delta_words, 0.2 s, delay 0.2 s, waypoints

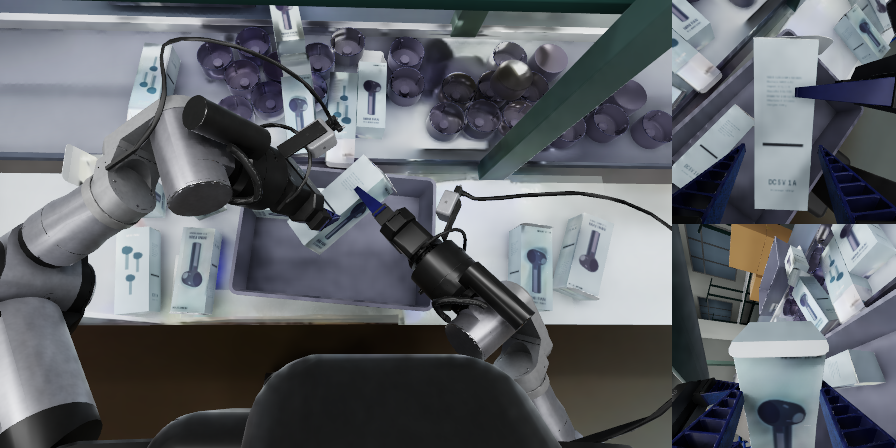R 72 653 217, -55 29 79, 38 92 -7, 68. L -1 627 202, 56 82 11, 55 -28 -79, 74. Camera 884, 3 97 25, 100 -3 0

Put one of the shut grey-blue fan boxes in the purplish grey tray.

R right 0 tipaway 0 close 4 L right 10 down 14 away 1 tipaway 0 close 10
